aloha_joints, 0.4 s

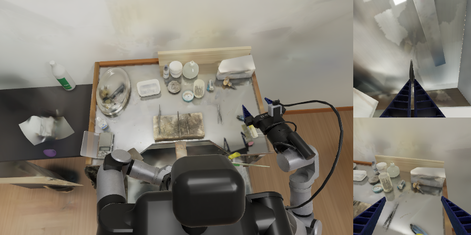R joints 4 -36 -30 -138 -59 56 -94, 439 -317 206, 94 25 -23, 26 -97 1, 103. L joints -61 25 -96 -111 42 98 86, 193 112 -160, 14 29 -95, -95 30 -5, 7. Camera 7 42 1067, 41 -3 -91, -7 -100 0
[-1.062, 0.428, -1.676, -1.934, 0.730, 1.711, 1.505, 0.07, 0.068, -0.630, -0.529, -2.403, -1.028, 0.975, -1.649, 1.00]

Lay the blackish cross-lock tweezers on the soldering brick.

[-1.125, 0.499, -1.480, -2.155, 0.977, 1.806, 1.130, 0.00, 0.068, -0.630, -0.529, -2.403, -1.028, 0.975, -1.649, 1.00]
